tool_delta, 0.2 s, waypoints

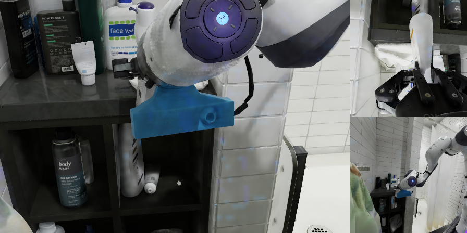R -46 230 594, -24 46 85, -97 -1 -26, 24. Camera 599, 0 47 88, 100 0 0

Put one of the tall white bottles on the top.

R449499478490500493476
